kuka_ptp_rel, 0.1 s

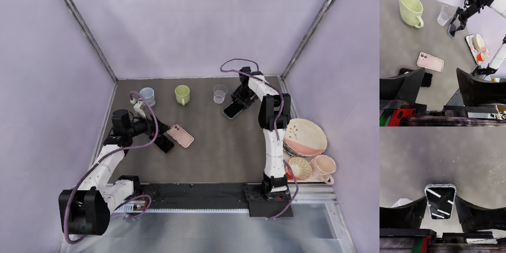R joints 6 141 121 -58 11 54, 505 -250 18, 22 -16 -96, -75 -65 -6, 75. L joints -2 58 31 -3 44 -15, 275 175 174, 61 -71 -36, -47 -69 55, 87. Camera -110 17 857, 48 4 -87, 1 -100 -4

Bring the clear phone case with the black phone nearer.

R: PTP_REL {A1 0.01, A2 -0.05, A3 -0.07, A4 0.03, A5 -0.02, A6 0.25}
R: GRIP(59.7)
L: GRIP(88.1)
